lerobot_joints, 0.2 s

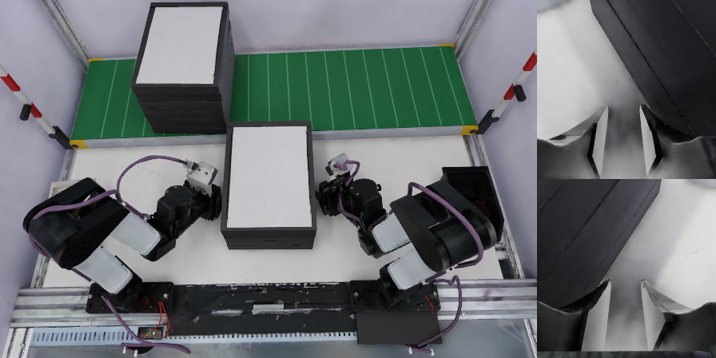R joints 24 87 4 59 -7 0, 269 -161 26, 77 49 -40, 51 -86 -6, 32. L joints -39 92 9 60 -8 -6, 264 115 26, 79 -46 -41, -49 -87 5, 32. Camera -177 -51 953, 46 3 -89, 0 -100 -4
{"right_j1.pos": 23.8, "right_j2.pos": 87.4, "right_j3.pos": 4.2, "right_j4.pos": 59.0, "right_j5.pos": -7.2, "right_j6.pos": 0.1, "right_grip.pos": 39, "left_j1.pos": -39.1, "left_j2.pos": 92.3, "left_j3.pos": 8.7, "left_j4.pos": 59.5, "left_j5.pos": -8.1, "left_j6.pos": -6.2, "left_grip.pos": 39}

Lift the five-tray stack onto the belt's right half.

{"right_j1.pos": 23.8, "right_j2.pos": 87.4, "right_j3.pos": 4.2, "right_j4.pos": 59.0, "right_j5.pos": -7.2, "right_j6.pos": 0.1, "right_grip.pos": 39, "left_j1.pos": -39.1, "left_j2.pos": 92.1, "left_j3.pos": 9.2, "left_j4.pos": 59.2, "left_j5.pos": -8.2, "left_j6.pos": -6.2, "left_grip.pos": 38}
